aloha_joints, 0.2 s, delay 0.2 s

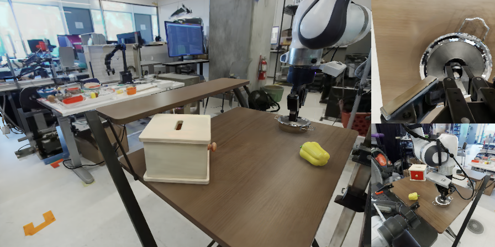R joints -10 40 -3 -119 5 160 -21, 554 -130 47, 0 0 -100, -9 100 0, 17. Camera 342 559 287, 69 -62 -37, -68 -73 -4
[-0.170, 0.705, -0.058, -2.071, 0.082, 2.789, -0.375, 0.20]

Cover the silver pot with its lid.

[-0.170, 0.693, -0.058, -2.086, 0.082, 2.792, -0.375, 0.56]
